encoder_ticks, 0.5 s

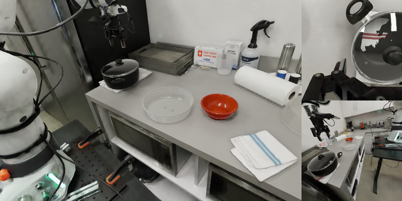R joints 22 33 16 -92 -12 126 34, 569 402 279, 3 2 -100, -14 99 2, 84. Camera 41 -464 578, 52 64 -57, 71 -69 -12
2300,2418,2225,996,1917,3476,2434,84

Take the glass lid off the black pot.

2370,2598,2213,1240,1888,3386,2457,84
